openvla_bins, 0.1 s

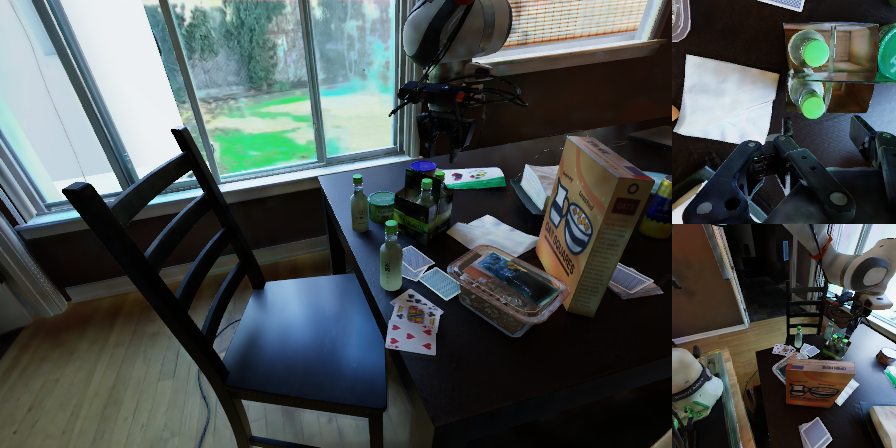R 258 -165 793, 10 84 53, -67 -33 66, 54. Camera 514, -8 -84 -53

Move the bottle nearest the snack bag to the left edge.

128 128 128 128 128 128 158
